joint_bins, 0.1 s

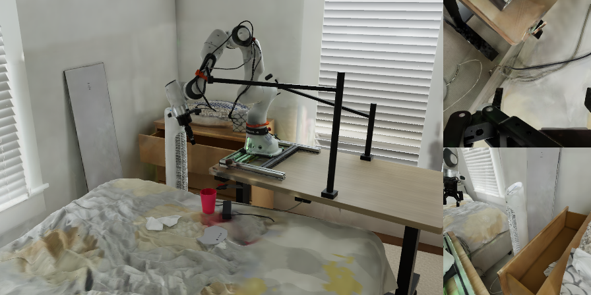R joints -21 14 77 -142 2 130 12, 175 368 320, -37 -7 -93, -65 74 20, 89. Camera -1172 2116 1073, 52 -78 -33, -83 -56 0

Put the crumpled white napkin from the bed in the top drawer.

154 135 112 135 114 137 147 255
